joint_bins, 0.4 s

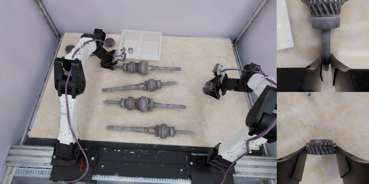R joints -23 103 65 -42 -54 -84, 364 -329 76, 40 71 -57, 89 -44 8, 67. L joints -7 142 123 -62 31 85, 504 188 23, 6 -54 -84, -99 5 -9, 17. Camera -81 16 840, 46 2 -89, 4 -100 0

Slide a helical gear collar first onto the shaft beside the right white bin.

152 155 169 111 133 114 140 128 128 128 128 128 128 0
